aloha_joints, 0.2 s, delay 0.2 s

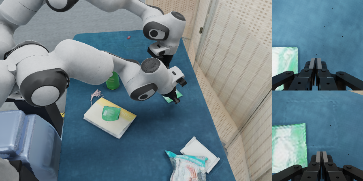R joints 26 52 -4 -87 8 166 -50, 746 66 62, 42 18 -89, 38 -92 0, 1. L joints 16 52 -23 -76 13 113 102, 689 217 74, -20 -10 -98, -43 90 0, 2. Camera 506 -583 932, 5 63 -77, 100 -9 0
[0.271, 0.901, -0.407, -1.325, 0.229, 1.970, 1.783, 0.03, 0.460, 0.901, -0.066, -1.515, 0.142, 2.889, -0.872, 0.02]

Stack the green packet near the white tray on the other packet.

[0.240, 0.978, -0.395, -1.205, 0.232, 1.915, 1.779, 0.00, 0.433, 0.962, -0.042, -1.399, 0.126, 2.841, -0.914, 0.01]
